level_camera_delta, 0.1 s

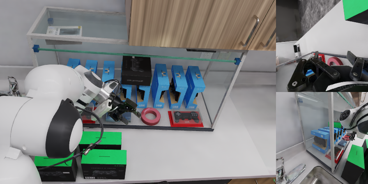R 58 790 597, 78 57 -25, -56 82 12, 82. Camera 923, 7 71 70, 100 -10 0

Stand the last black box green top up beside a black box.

R494485520503486488499
